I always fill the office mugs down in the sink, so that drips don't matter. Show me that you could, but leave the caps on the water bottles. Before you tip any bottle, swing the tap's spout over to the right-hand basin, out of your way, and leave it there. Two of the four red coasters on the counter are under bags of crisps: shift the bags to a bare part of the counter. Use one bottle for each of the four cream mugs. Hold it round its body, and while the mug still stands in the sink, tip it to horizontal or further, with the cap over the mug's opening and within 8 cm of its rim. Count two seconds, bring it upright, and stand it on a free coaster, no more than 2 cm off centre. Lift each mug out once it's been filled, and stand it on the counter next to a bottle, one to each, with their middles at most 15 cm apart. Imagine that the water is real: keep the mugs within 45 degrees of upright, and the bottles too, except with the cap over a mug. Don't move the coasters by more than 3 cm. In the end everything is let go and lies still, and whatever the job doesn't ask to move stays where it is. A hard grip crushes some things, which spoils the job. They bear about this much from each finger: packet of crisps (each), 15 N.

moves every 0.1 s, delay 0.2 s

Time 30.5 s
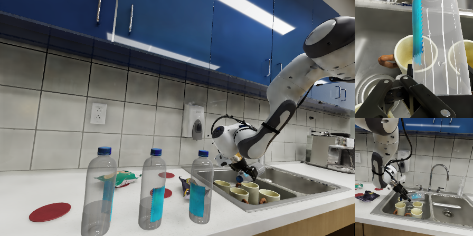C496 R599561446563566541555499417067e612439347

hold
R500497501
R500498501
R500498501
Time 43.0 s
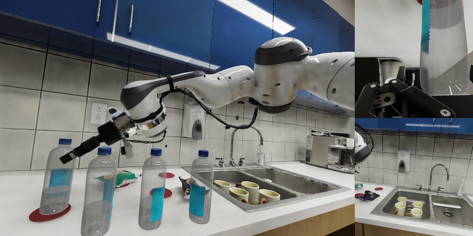C496 R415531362425558470538501407087e570459353

R601503523502506489500
R600509521502508488500
R599511521502510488500
R598512521502512487494
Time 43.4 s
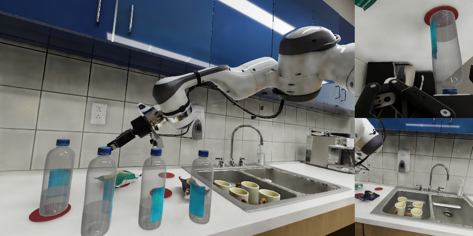C496 R439527376425562476531501405087e589448353

R597512522502514487494
R596512522502516486493
R595513522502518486500
R595514522501521485495
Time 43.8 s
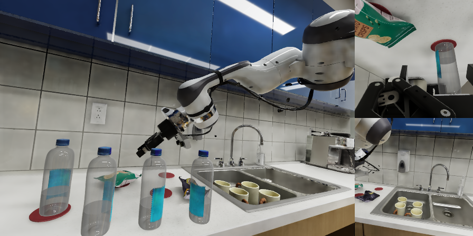C496 R465531387429569485521500402081e604439348

R594515521501522485500
R594517521500524484494
R594518520499525484500
R594519520498526483493
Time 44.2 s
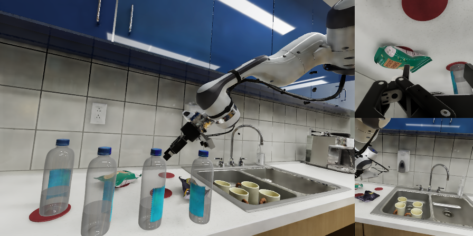C496 R490534398435576498503500400075e612431339

R594519520498526483500
R593520521497527483494
R593523522497527483500
R593525522496527484493
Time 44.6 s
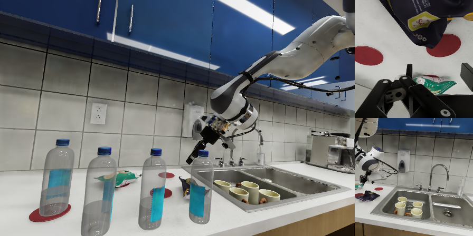C496 R515539407446584510479499402068e614424329

R591526522495527485500
R587528522494526486494
R583530521493526487500
R575531520493524489494
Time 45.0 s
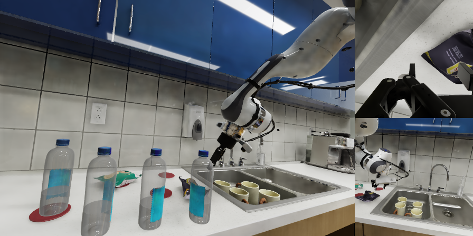C496 R542546417462590519455499411061e611421324

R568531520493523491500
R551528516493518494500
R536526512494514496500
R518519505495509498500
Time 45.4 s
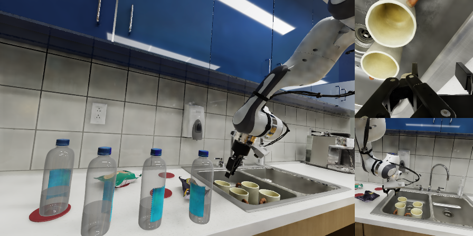C496 R567555425478595522435502424055e610422327

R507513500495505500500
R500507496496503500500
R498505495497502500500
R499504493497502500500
